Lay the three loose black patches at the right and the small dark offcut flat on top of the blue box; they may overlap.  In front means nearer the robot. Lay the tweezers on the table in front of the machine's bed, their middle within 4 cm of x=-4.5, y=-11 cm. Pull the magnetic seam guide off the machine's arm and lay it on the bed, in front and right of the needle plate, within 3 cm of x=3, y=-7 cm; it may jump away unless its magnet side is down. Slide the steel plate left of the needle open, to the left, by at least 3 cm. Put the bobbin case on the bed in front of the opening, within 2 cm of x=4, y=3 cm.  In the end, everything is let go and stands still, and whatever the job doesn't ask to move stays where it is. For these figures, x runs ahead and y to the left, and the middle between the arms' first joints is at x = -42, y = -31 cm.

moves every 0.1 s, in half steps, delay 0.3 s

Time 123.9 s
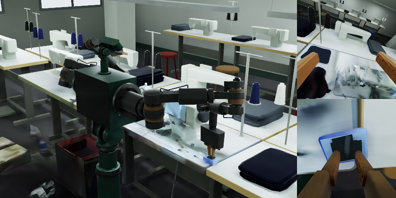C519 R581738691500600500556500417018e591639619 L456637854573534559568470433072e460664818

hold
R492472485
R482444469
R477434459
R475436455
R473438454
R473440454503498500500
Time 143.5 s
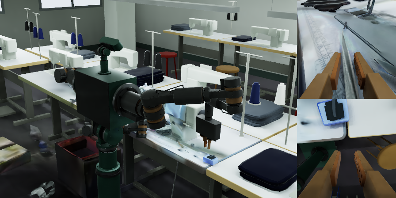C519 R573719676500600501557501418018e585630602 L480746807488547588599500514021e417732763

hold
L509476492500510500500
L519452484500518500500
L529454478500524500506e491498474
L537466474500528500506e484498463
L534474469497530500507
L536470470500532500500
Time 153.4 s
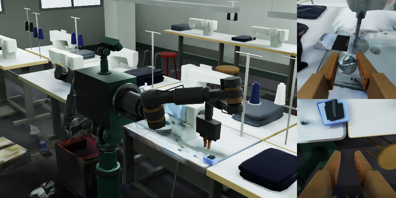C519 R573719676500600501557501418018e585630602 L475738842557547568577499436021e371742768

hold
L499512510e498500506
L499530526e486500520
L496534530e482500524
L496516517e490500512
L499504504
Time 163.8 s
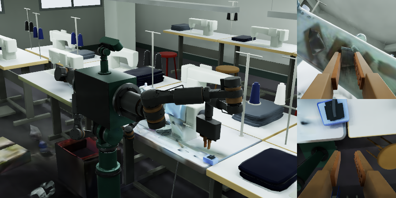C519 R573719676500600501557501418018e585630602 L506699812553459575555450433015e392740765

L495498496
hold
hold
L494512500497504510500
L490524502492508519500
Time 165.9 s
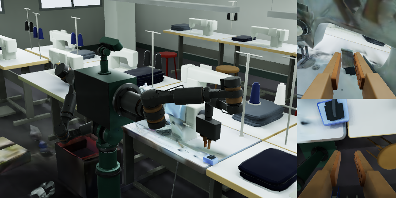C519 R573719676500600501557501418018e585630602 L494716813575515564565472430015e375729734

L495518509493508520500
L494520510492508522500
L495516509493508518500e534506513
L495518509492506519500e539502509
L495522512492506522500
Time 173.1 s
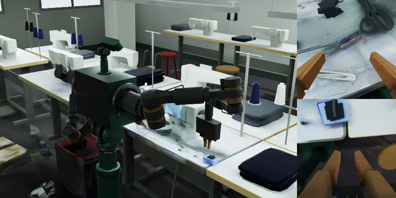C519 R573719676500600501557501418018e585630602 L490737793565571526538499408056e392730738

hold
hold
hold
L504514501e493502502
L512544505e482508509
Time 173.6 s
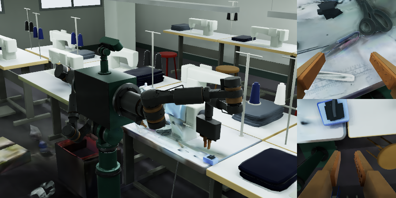C519 R573719676500600501557501418018e585630602 L491737793566570527538499408056e391730737

L509550508e478508510
L502528504e489504507
L502506501
L500500500
hold
hold
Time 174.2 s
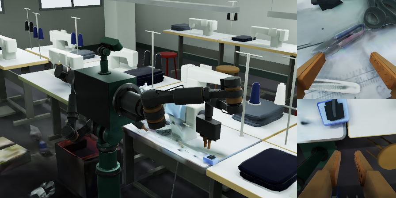C519 R573719676500600501557501418018e585630602 L492744794565571527538500408056e388731739

L502502501
L502504501
L499504502
L500506500
L500506500
L500504500e502492486
L500504500e503490484
L500506500
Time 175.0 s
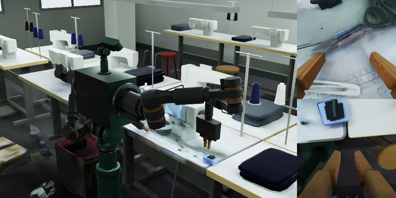C519 R573719676500600501557501418018e585630602 L493745794566570527538500408056e387731739

L500506500
L500506500
L500506500
L500500500
L500500500
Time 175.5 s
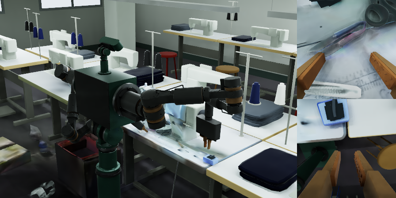C519 R573719676500600501557501418018e585630602 L493746794566570527538500408056e387730737

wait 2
L502498501
L505496504
L512496510
L520498514
L521500518
L500500500
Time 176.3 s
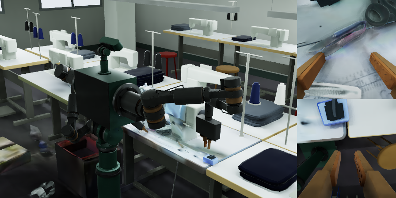C519 R573719676500600501557501418018e585630602 L493746794566571527538499408056e388730737

L500500500
L504502498
L505498504
hold
hold
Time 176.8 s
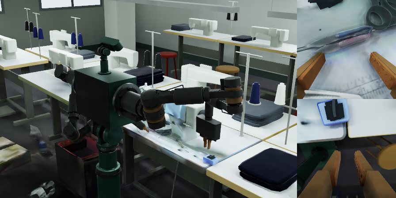C519 R573719676500600501557501418018e585630602 L495746795566571527538499408056e390730737

L480474483
L460448467
L454440459
L455440457
L474466475
L494490492e499492486
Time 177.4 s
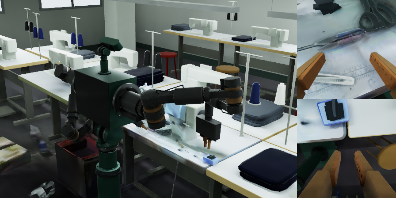C519 R573719676500600501557501418018e585630602 L490739791565571527538500408056e389729735

Le502494491
hold
hold
hold
hold
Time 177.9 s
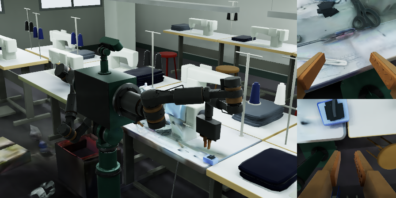C519 R573719676500600501557501418018e585630602 L485733787565571527538500407056e387727731

hold
hold
hold
hold
hold
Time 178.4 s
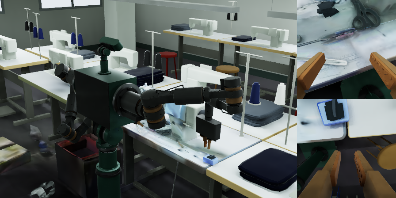C519 R573719676500600501557501418018e585630602 L485733787565571527538500407056e387727731

hold
hold
hold
hold
hold
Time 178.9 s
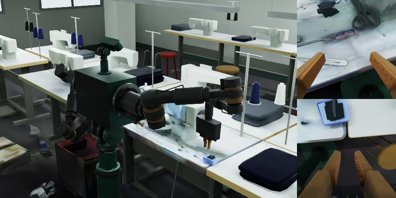C519 R573719676500600501557501418018e585630602 L485733787565571527538500407056e387727731

done
